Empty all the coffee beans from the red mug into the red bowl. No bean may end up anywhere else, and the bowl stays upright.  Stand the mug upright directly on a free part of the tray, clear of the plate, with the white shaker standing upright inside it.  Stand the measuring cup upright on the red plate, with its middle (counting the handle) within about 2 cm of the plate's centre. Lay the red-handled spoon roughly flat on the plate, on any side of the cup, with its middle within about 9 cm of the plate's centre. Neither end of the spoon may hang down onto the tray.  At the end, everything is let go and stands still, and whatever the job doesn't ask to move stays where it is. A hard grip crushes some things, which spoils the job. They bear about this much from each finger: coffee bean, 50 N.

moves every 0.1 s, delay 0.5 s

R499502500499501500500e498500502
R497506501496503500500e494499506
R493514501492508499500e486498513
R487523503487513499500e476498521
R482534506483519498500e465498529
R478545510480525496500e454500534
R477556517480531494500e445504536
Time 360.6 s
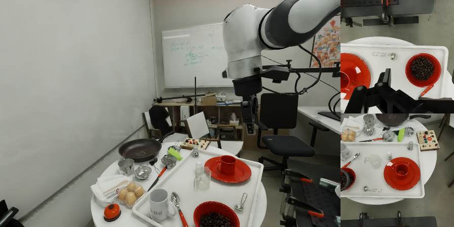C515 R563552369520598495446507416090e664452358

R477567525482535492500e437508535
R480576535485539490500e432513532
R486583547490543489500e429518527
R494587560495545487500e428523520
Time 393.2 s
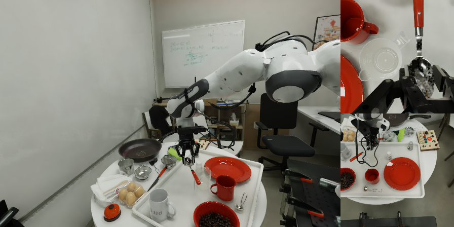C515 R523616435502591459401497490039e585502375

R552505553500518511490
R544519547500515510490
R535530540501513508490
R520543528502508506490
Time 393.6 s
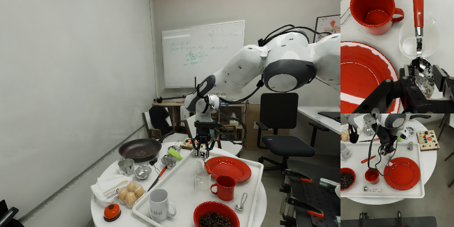C515 R543617449489589455401491508039e589497383

R509554520503505504490
R501553515504502502490
R497547514505500500490
R495532516506500500490
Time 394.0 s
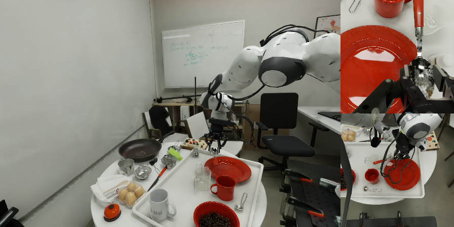C515 R559620462474585455404484524039e592497393

R495519518506500501490
R495510519506500501490
R496506519506500502490
R497506519505500502490
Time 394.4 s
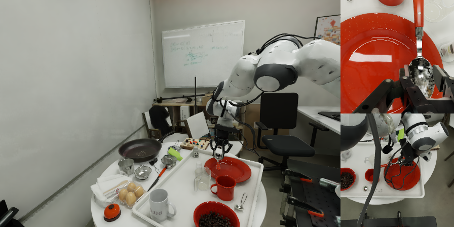C515 R563632462470584454406482529039e592501398

R498506518505501501490
R500506515504501501490
R501506511503500500490
R501504506
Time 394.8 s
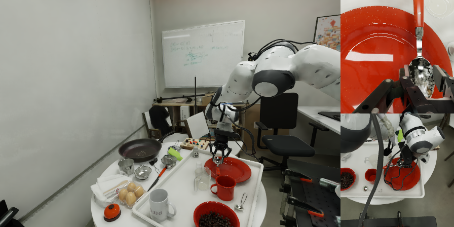C515 R562636462470584455406482528039e591505399

R500502503
hold
hold
R500498499
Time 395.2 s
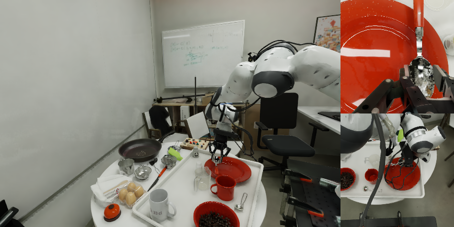C515 R561637466469585458406479528039e591506400

R501498498
R501498497
R501499497
R501499497
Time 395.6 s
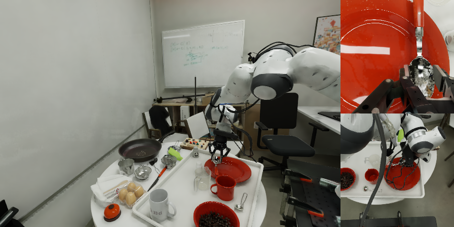C515 R561638467469586459406479528039e590507400

R501499497
R502499497
R502499498
R502499498
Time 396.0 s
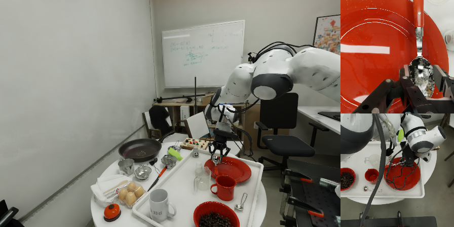C515 R561637467469586459406479527039e590507400

R501499498
hold
R499499499
R499498499
R499498499
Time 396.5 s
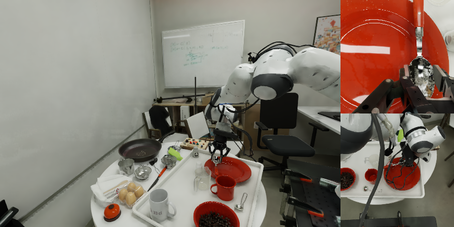C515 R561637467470586459406480527039e590507400

R499508500
R499517500
R500522501
R500525501
R499520503
R497515505
R495510507
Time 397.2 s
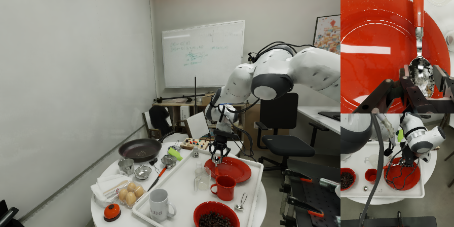C515 R562638467470586459406480528039e590508399

R495507508
R496506507
R498505505
R499504503501499501514
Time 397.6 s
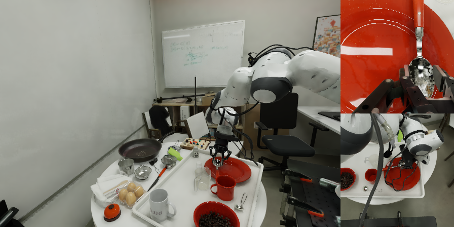C515 R563642465470586458406482529039e589510400

R500503501501500500513
R500502499500500500513
R500500499500500500507
hold
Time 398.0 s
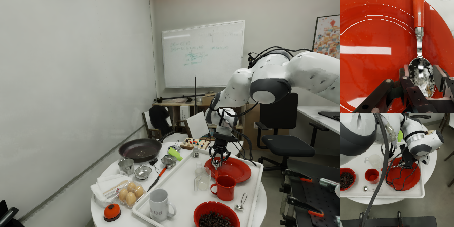C515 R562643467469586458406480528039e590511401

hold
R507487494498499498500
R513474490496498496500
R513459488497498496500
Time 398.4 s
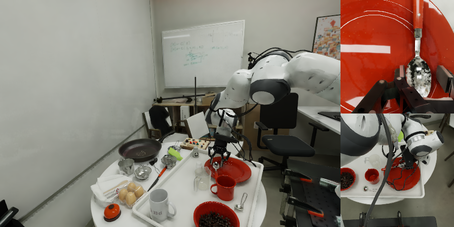C515 R561644467469586459406479528052e590512402

R510445487497499496500
R499442479499501495500
R490445470501501493500
R479452460505502491494
R473460455509502489494
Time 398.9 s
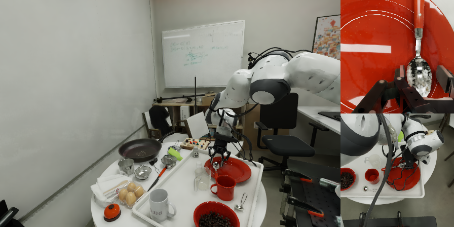C515 R563642468471586458405481526052e590510401

R469467454512503487495
R469471454513503487500
R471473456513504486500
R474474459513504486500
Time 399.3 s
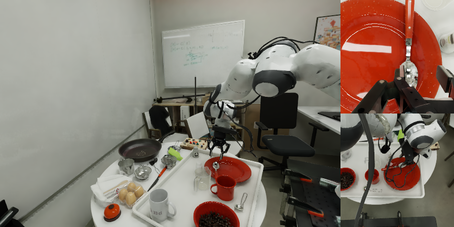C515 R558629465474588461405483525051e590502393

R476475461512504486500
R477475461512504486500
R479478464512504486500
R479480467512503486500
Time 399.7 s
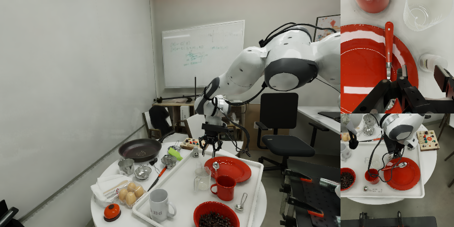C515 R544621453484595474403490524046e588496375

R481487474511503488500
R484493481510503489500
R492507491508503491500
R498517498506502492500
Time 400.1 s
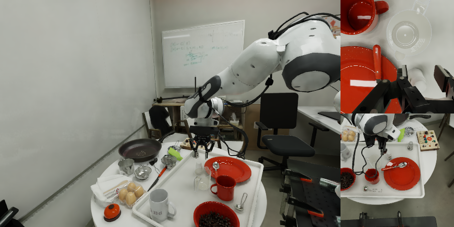C515 R533615441495599486403499525046e589495359

R503522504505502494500
R505524506503502495500
R504517505502502496500
R502509504501502498500
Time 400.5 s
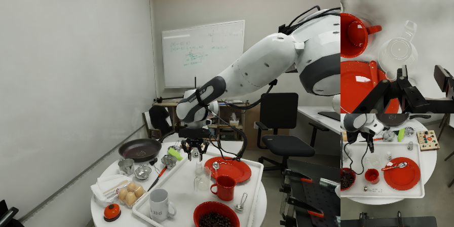C515 R525613431503600494404504526046e589496350

R500502503
R499498502
R499498501
R500498500
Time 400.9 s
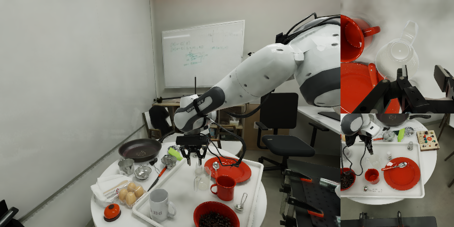C515 R526620431508600497404508526046e587501348

hold
hold
hold
hold
